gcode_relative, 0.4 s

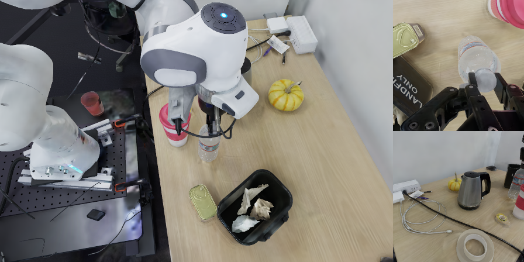R 432 -80 223, 0 0 -100, 17 99 0, 28. Camera 332 -390 822, 8 45 -89, 98 -17 0

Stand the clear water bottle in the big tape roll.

G91 G1 X0.2 Y103.3 Z18.4 A0.0 B0.0 C11.3 S0.0
